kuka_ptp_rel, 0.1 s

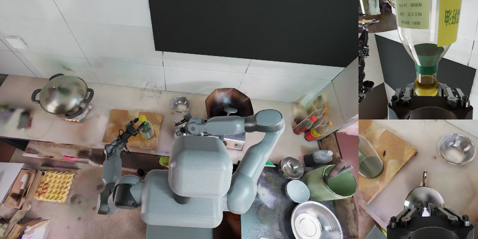R joints 45 60 -93 113 137 -22 41, 459 7 181, 34 25 -91, 59 -81 0, 16. L joints 66 -60 -38 -75 128 26 -70, 480 274 251, 63 -68 37, 74 67 0, 47. Camera -96 8 1368, 47 2 -88, 5 -100 0

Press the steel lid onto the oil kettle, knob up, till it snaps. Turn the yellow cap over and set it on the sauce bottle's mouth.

R: PTP_REL {A1 0.28, A2 0.81, A3 -0.75, A4 -0.70, A5 0.11, A6 0.58, A7 -0.95}
R: GRIP(0.0)
L: PTP_REL {A1 -0.06, A2 -0.07, A3 0.06, A4 0.24, A5 0.00, A6 0.14, A7 -0.16}
L: GRIP(2.6)
